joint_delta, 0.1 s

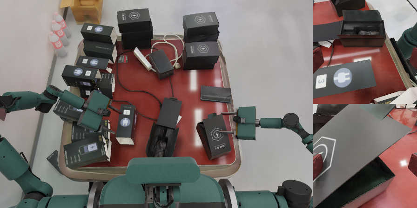R joints 137 -31 37 95 128 -50 104, 388 -309 137, 20 89 -41, 98 -22 1, 86. L joints -60 67 90 -114 -32 -57 -40, 359 186 247, -20 -74 -64, -96 27 0, 86. Camera -38 11 1183, 46 0 -89, -2 -100 -1

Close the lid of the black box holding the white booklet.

R501487495484498499490501 L500500500500500500500501
